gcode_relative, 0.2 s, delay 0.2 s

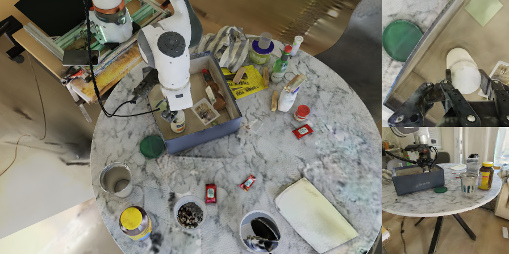R 507 -166 94, 0 0 -100, -16 99 0, 46. Camera 871 -514 985, -30 34 -89, 75 66 0

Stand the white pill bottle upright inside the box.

G91 G1 X0.0 Y0.0 Z0.0 A0.0 B0.0 C0.0 S5.2
